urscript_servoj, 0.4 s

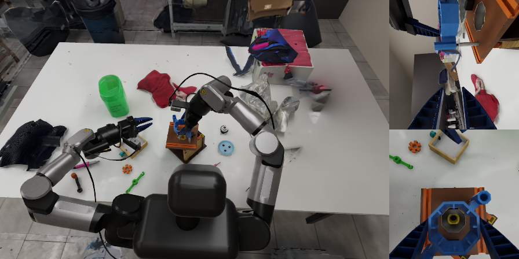R joints -121 -43 79 -59 49 -81 50, 438 56 220, 2 50 -87, 100 -4 0, 71. L joints 114 111 110 -109 21 -33 107, 455 211 219, 58 -79 -21, -15 15 -98, 27. Camera -130 -32 1051, 55 3 -83, 5 -100 0
servoj([-2.1136, -0.7446, 1.3747, -1.0299, 0.8615, -1.4075, 0.8749]) # right
rq_move(78) # right
servoj([1.9909, 1.9454, 1.9166, -1.9036, 0.3654, -0.5731, 1.8599]) # left
rq_move(188) # left

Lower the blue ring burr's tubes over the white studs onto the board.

servoj([-2.1015, -0.7554, 1.3784, -1.0601, 0.8658, -1.3870, 0.8841]) # right
rq_move(179) # right
rq_move(186) # left
